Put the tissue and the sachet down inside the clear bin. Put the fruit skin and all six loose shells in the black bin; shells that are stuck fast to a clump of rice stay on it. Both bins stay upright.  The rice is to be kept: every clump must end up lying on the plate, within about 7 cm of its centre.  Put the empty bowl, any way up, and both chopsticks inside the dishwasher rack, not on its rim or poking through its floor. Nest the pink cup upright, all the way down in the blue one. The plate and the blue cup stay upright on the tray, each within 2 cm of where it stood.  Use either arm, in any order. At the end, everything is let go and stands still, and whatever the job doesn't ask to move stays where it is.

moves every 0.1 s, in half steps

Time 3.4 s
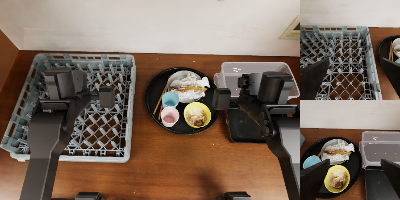C564 R570634326499563578600504498086 L451632320502564577600500498086

L502500504
L509500516498500498500
L520502533494500498500
L531504551494500496500
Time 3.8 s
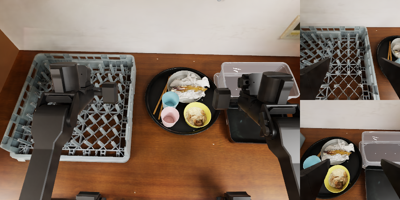C564 R570634326499563578600504498086 L453632325503566575600499497086

L539510564492498496500
L552518575490500497500
L564526585490500499500
L579540588488498499500
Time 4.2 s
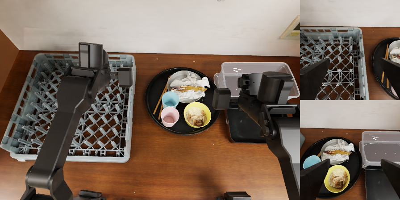C564 R570634326499563578600504498086 L465637340504571570600498497086

L590550585488498499500
L600562581488498499500
L606572577488500501500
L610582566488500503500
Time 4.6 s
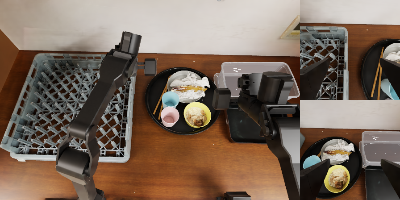C564 R570634326499563578600504498086 L485651356503578563600499498086

L611588552490498503500
L606590539492498502500
L596586527494498502500
L583578518494500504500
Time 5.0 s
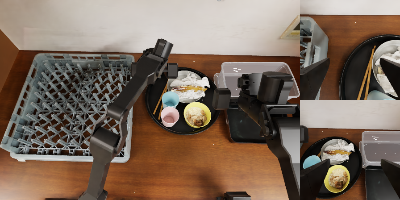C564 R570634326499563578600504498086 L506669363500581558600501498086

L569566511
L550550505498500502500
L528528503
L508508504
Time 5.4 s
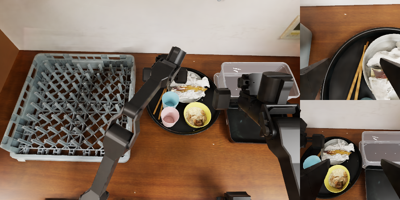C564 R570634326499563578600504498086 L515678363499582557600504497086

L502498502
L500496502
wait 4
L500508500494504492460
L502514498489508487460
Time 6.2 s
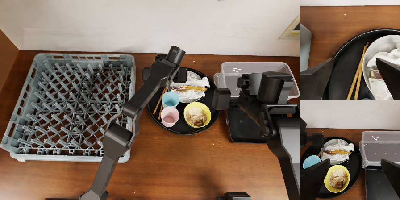C564 R570634326499563578600504498086 L514679364502583555600500497061

L502514498489510487460
L506516496489512487471
L506510496491510486492
L504510496491510486500
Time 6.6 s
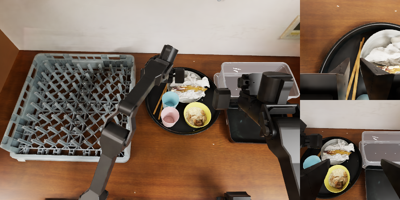C564 R570634326499563578600504498086 L514681363514586549599489491018

L504510496491508490500
L504510496491508490500
L504510498493508490500
L506512494491508490500
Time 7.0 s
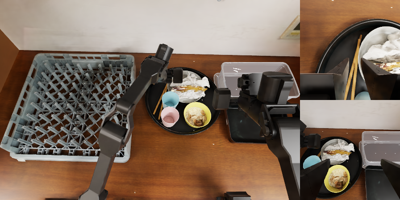C564 R570634326499563578600504498086 L514683363522587544598482488020

L502510496491508490500
L504510496493508490500
L504510496493506490500
L504510498494506492500
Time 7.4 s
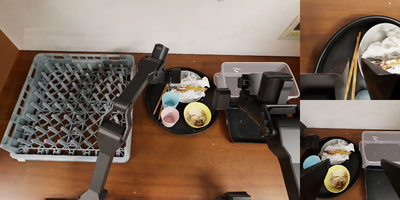C564 R570634326499563578600504498086 L514685363529588539596475485020

L504508498493508490500
L502510496493508490500
L500508498493506490500
L502506498496504494500
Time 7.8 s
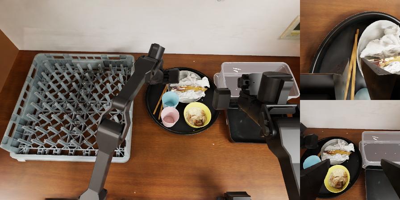C564 R570634326499563578600504498086 L514686363536587533593468483020

L502504498
hold
hold
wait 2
L502516502
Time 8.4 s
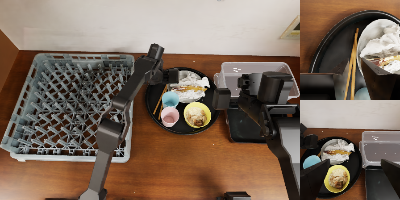C564 R570634326499563578600504498086 L514687362537587533593467482020

L502548502
L500556502
L500536498
L498510498
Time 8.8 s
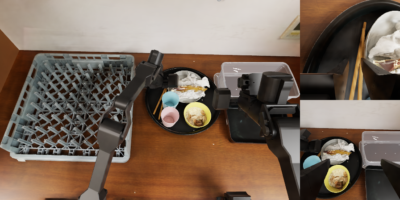C564 R570634326499563578600504498086 L514695362537587533593467482020

hold
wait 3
L506498500
L512498499
L514500499
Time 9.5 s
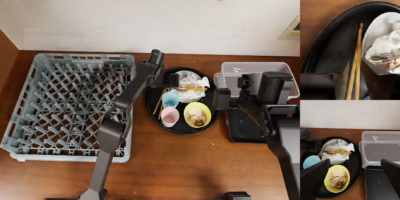C564 R570634326499563578600504498086 L515694362537587533593467482020

L512500499
L506504500
L506500500
L508502500
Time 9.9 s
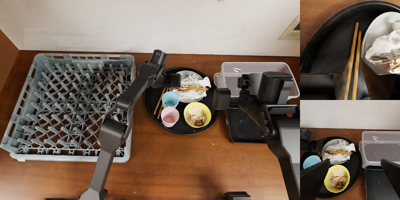C564 R570634326499563578600504498086 L517694362537587533593467482020

L508500500
hold
hold
L500504500
L498508500
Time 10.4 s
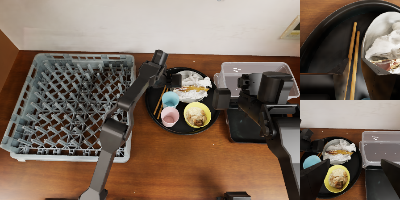C564 R570634326499563578600504498086 L518694362537587533593467482020

L498510500
L496510502
L496508500503498514500
L494508500505498528500
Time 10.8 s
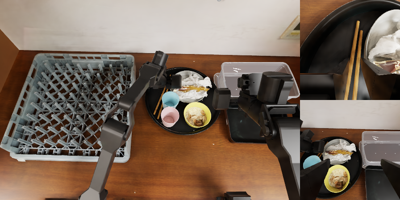C564 R570634326499563578600504498086 L517696362532588534594472482020

L490504503508498534500
L486504505508498536500
L492506502503498522500
L496508500500500508500
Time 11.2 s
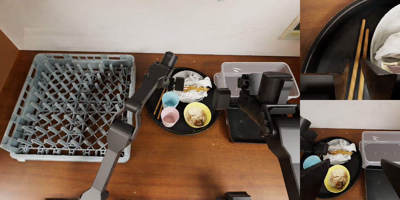C564 R570634326499563578600504498086 L516696362515592537598492481020

L500508500
L498506500
hold
hold
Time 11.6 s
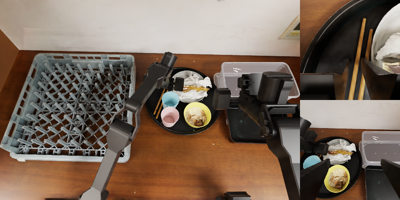C564 R570634326499563578600504498086 L516697362516592537598491481020

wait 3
L500502500
L498506500
L500502500500500500486
L500502500500498500486
hold
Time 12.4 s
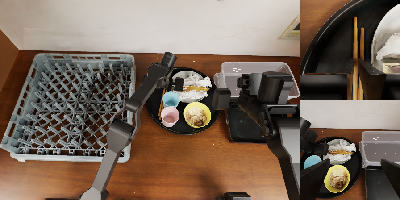C564 R570634326499563578600504498086 L516697362516591537598491481005

hold
hold
hold
L496482500502500500500
L496460500504500498500
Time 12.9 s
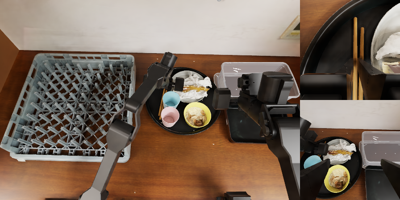C564 R570634326499563578600504498086 L516696362516591537598491481005

L496456500
L496458502506500496500
L496466500506500496500
L494468500
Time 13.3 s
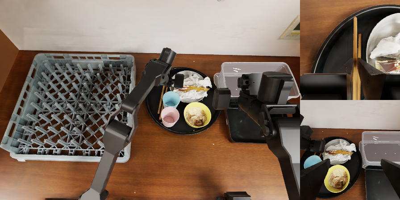C564 R570634326499563578600504498086 L515689363517590541598490481005

L486434503510500497500
L474400505516500493500
L468384506518500493500
L468382506518500493500
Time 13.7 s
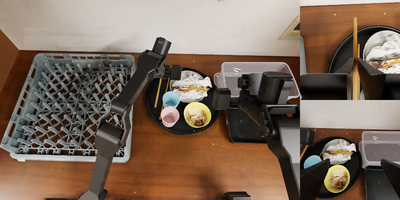C564 R570634326499563578600504498086 L510671364521585549597488480005

L484430503510500495500
L496476502
hold
hold
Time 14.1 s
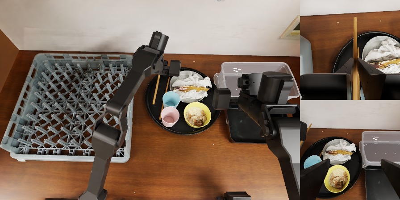C564 R570634326499563578600504498086 L509665364522583551597487479005

hold
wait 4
L486502503
L450500511500498502500
L405502519498496506500
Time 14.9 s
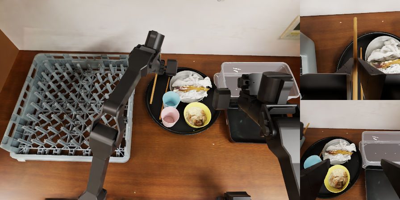C564 R570634326499563578600504498086 L503665365521583551597488480005

L357500523498494508500
L323500517499492510500
L296504502497492510500
L281506483497490510500
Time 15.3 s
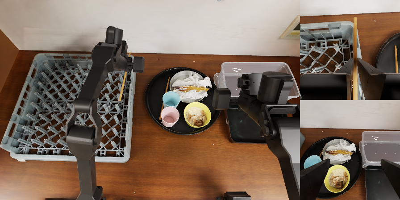C564 R570634326499563578600504498086 L472665368514585551599492485005

L278504463497490510500
L285506445497490510500
L300506430498490508500
L326508419498490506500
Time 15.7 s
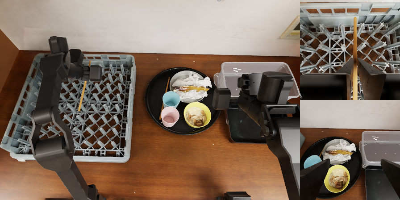C564 R570634326499563578600504498086 L425665355505587550600497494005

L352508417498492504500
L384506426498494504500
L419506440
L456504462500498502500
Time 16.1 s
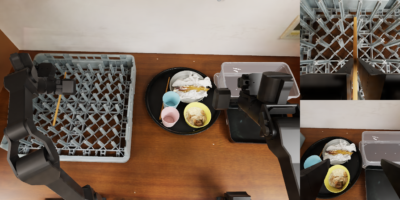C564 R570634326499563578600504498086 L404666341502587549600499497005

L485502485
hold
hold
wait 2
L500540500490500501500
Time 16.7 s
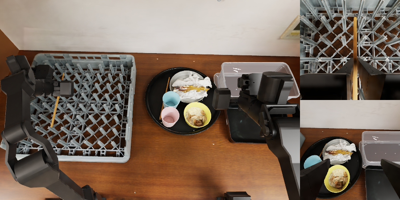C564 R570634326499563578600504498086 L403666340502587549600499497005

L498614496472498501500
L502636492468500502500
L504582492480500501500
L500518498
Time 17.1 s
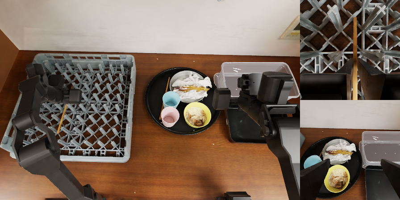C564 R570634326499563578600504498086 L404684339501594535600500497005

L498494504
hold
hold
hold
hold
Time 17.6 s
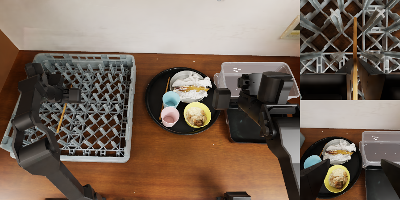C564 R570634326499563578600504498086 L404684339501594535600500498005

L500500500500500500508
L500500500500500500508
L500500500500500500505
hold
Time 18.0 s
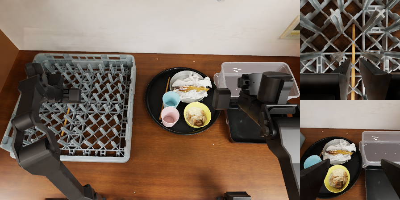C564 R570634326499563578600504498086 L404684339501594535600500498014

hold
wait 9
L500454498
L502410498
L500386498
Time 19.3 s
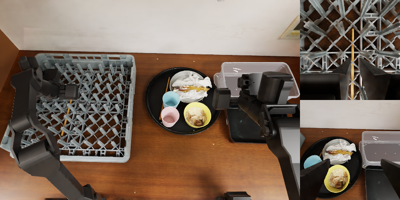C564 R570634326499563578600504498086 L404673339501594535600500498014

L502390496
L502396498
L504396496
L502438498
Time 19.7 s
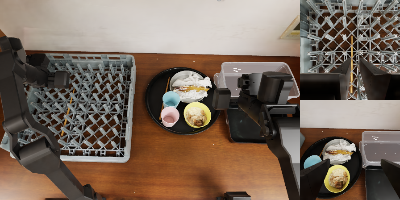C564 R570634326499563578600504498086 L404652339501593536600500498014

L500480498
L500504500
hold
hold
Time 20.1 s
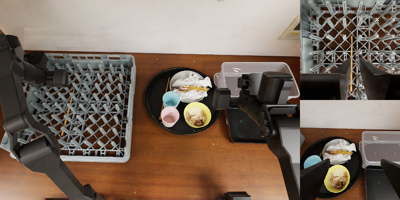C564 R570634326499563578600504498086 L404651340501594535600500498014

hold
L508502506
L529508525
L558520547
L592530569502500502500
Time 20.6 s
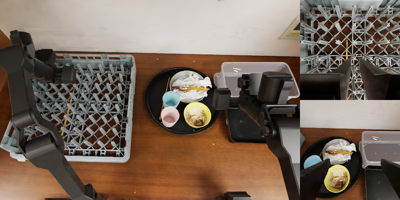C564 R570634326499563578600504498086 L412654346501594535600500497014

L624536580
L654540582504500502500
L680544579508500502500
L704548570510498501500
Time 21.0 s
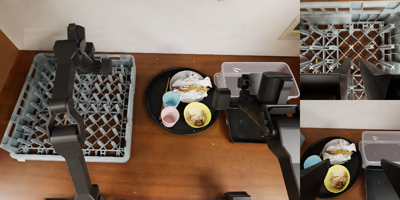C564 R570634326499563578600504498086 L444663362498592539600503497014

L719548553512498499500
L728546530512498495500
L725544509514500493500
L714542491514500493500
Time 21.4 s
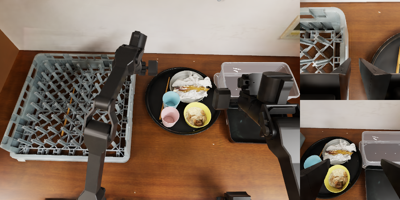C564 R570634326499563578600504498086 L489673366499589546600502498014

L689538476512500491500
L655530470510498491500
L617522472508498494500
L567512483506500496500
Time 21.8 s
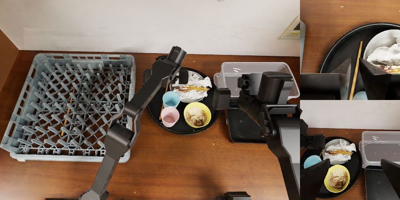C564 R570634326499563578600504498086 L518680360502586552600498498014

L526504493
L502504498
L498500500
hold
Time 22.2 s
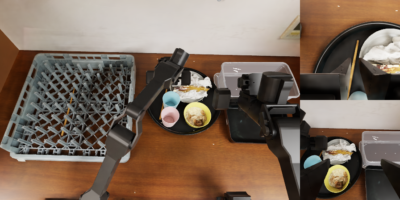C564 R570634326499563578600504498086 L519680360503585552600498498014

hold
hold
hold
L500514500492504492500
L500526498483510485500
